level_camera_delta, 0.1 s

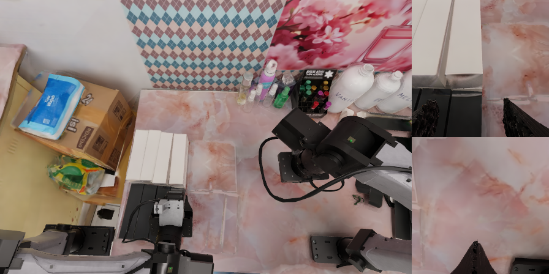R 213 564 120, 0 100 3, 100 0 3, 0. L -90 615 56, 2 58 82, 100 3 -4, 53. Camera 728, -1 93 37, 100 1 0

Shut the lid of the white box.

done
